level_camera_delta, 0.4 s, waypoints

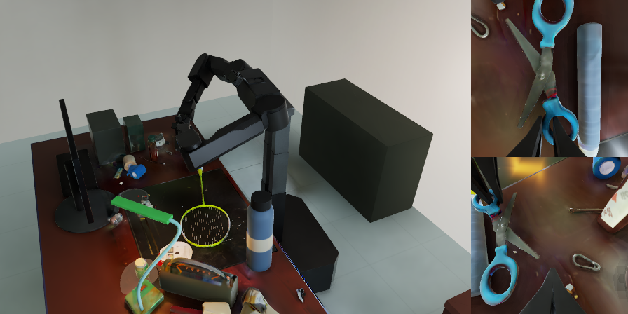R -284 1197 1881, -19 61 -77, -97 2 25, 0. L -234 1188 1761, -1 96 29, 100 -1 7, 11. Base. Camera 1252, 0 56 83, 100 0 0

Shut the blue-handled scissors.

R498502497 L499500496500503499489 B500500500
